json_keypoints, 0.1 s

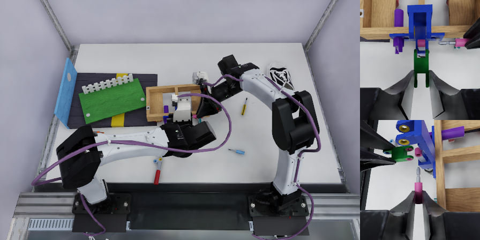R 304 -36 126, -23 84 -49, 95 8 -31, 11. L 243 33 127, 83 8 -55, 9 -100 -2, 22. Camera -181 12 955, 48 2 -88, 1 -100 -2
{"right": {"points": [331.7, -136.7, 184.5, 288.9, -37.0, 131.0, 318.6, -34.4, 121.2]}, "left": {"points": [143.5, 23.3, 193.2, 244.7, 12.4, 126.3, 241.1, 54.1, 127.1]}}

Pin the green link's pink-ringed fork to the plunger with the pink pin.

{"right": {"points": [331.7, -136.9, 184.9, 294.5, -36.8, 129.3, 313.5, -35.2, 123.1]}, "left": {"points": [145.2, 23.3, 193.3, 246.1, 18.0, 126.8, 243.4, 48.5, 127.4]}}
